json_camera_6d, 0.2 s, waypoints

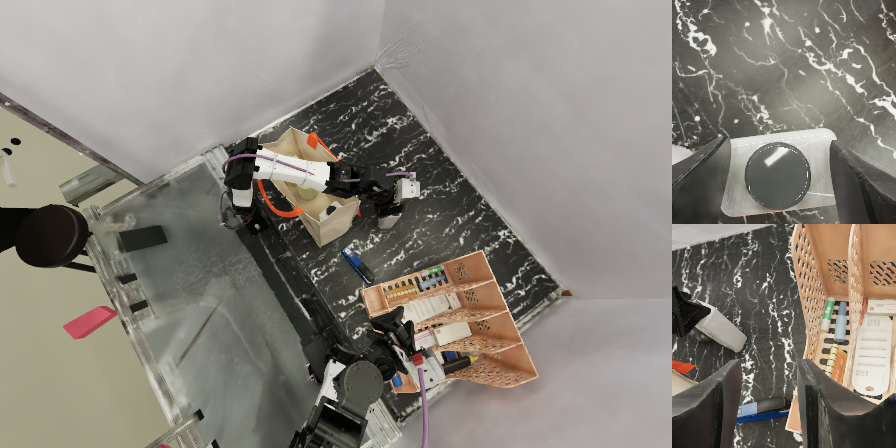R 144 194 600, 76 -50 41, 51 85 8, 33. L 193 -62 911, 84 18 51, -5 97 -25, 56. Camera 1044, 0 -25 -97
{"right": {"position": [0.144, 0.194, 0.600], "rotation": [0.392, -0.152, -0.907, 0.513, 0.855, 0.079], "gripper": 0.033}, "left": {"position": [0.193, -0.062, 0.911], "rotation": [0.541, -0.185, -0.820, -0.051, 0.966, -0.252], "gripper": 0.056}}

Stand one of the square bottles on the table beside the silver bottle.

{"right": {"position": [0.149, 0.235, 0.628], "rotation": [0.502, -0.117, -0.857, 0.313, 0.948, 0.054], "gripper": 0.032}, "left": {"position": [0.183, -0.065, 0.890], "rotation": [0.548, -0.174, -0.818, -0.070, 0.965, -0.252], "gripper": 0.056}}
